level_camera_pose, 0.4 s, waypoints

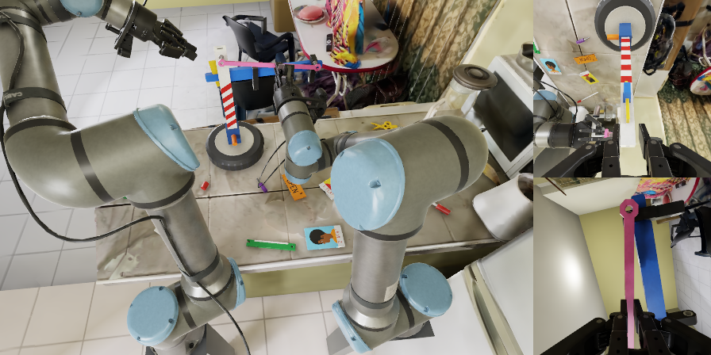R 20 555 750, -17 0 99, -20 98 -3, 11. L -219 507 763, 72 68 12, -17 1 99, 27. Camera 945, -2 83 56, 100 3 0
R505639438483500599480598497011 L445627441572568512483501599027

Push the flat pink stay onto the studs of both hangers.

R505639439483500599480598497000 L445627441572568512483500599026
